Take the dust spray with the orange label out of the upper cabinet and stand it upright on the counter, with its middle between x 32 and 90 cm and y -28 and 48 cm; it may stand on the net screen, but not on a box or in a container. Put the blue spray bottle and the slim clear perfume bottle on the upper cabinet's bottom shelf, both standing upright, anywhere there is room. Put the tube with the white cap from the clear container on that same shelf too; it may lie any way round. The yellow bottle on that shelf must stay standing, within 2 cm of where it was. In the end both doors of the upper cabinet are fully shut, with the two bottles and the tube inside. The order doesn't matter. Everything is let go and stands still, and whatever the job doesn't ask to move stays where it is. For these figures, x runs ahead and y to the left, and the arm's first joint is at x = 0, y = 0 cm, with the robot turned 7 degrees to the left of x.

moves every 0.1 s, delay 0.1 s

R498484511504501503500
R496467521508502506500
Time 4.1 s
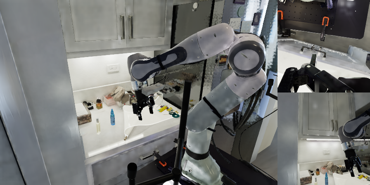C522 R514623450520597483430502428088e600524401

R494447535513503510492
R494432543517504513492
R496423546519505515491
R498420547519505515500
R499419547519505515492
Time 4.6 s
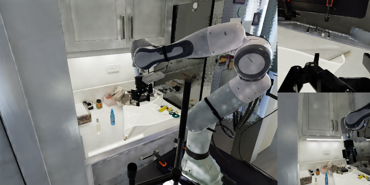C522 R509601465504600501427503432076e604527396

R498420548519505514495
R496422550520504514492
R495423551520504514500
R494424551520504514492
R494423551519504514500
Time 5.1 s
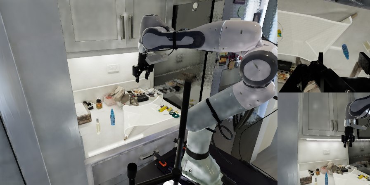C522 R506572483485596525422504437066e607530391

R494423551519504514492
R495422551519503514500
R494422552519503513492
R494423552519503513500
R492423553519504512493
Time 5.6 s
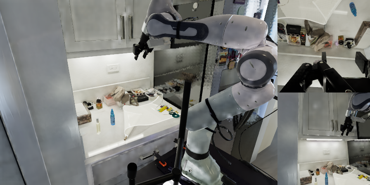C522 R504543500469582548418503443053e605530390

R491424555519504512500
R490426553518504512493
R490429552517504512500
R492437546515504510494
R493445541513503509500
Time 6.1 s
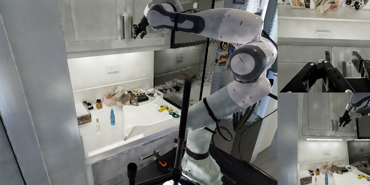C522 R500514519458561568415501447043e599526394

R494452536511503508500
R494456533511503507500
R496470524507503504500
R498482516504503502500
R499491509502502501500
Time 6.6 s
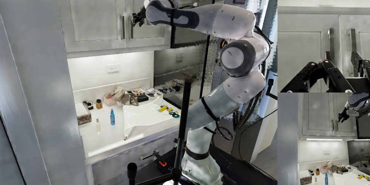C522 R499502527456551574414500449042e596524397

R500494506
R500496505
R500496505
R500497504
R500498503
